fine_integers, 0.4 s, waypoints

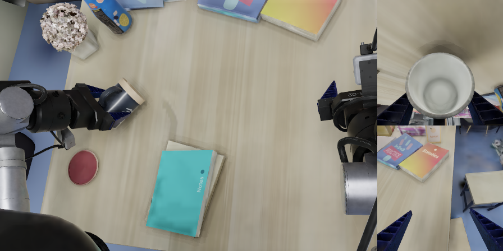R 442 -221 137, 80 12 -59, 15 -99 0, 103. L 432 334 56, 33 -31 -89, 68 73 -1, 77. Camera 150 -202 866, 25 38 -89, 11 -93 -36
44226,-22110,13718,-27296,-2030,-13918,10340,43210,33442,5573,9809,25124,-2446,7662

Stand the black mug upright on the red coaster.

44226,-22110,13718,-27296,-2030,-13918,10340,42943,34015,7573,13206,24145,81,3548
